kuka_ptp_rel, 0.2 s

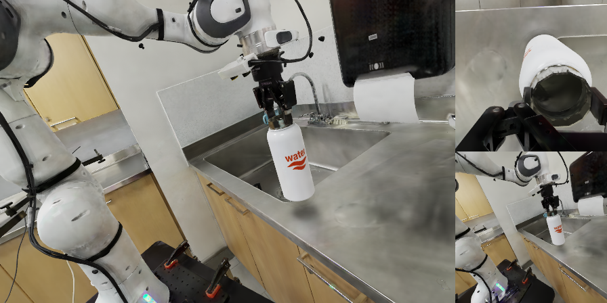R joints -17 -7 -15 -118 -1 111 -7, 439 -279 506, -1 1 -100, 43 90 1, 63. Camera -63 -576 659, 66 69 -31, 60 -73 -33

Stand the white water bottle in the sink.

PTP_REL {A1 0.01, A2 0.03, A3 0.01, A4 -0.05, A5 0.00, A6 0.04, A7 0.02}
GRIP(22.0)
